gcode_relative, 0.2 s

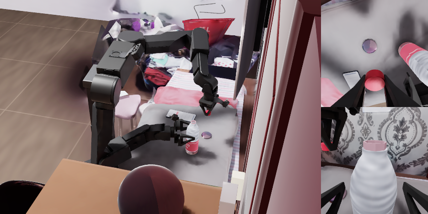R 487 -35 145, 99 17 1, 17 -98 5, 94. L 546 81 195, 0 -1 -100, -32 -95 1, 28. Base. Camera 664 -1577 1478, -17 78 -61, 98 22 0

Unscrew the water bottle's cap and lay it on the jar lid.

T1 G91 G1 X-16.4 Y-1.2 Z-4.5 A-0.1 B0.7 C0.2 S94.2
T2 G91 G1 X-2.0 Y6.5 Z-29.3 A0.4 B1.3 C0.2 S0.0
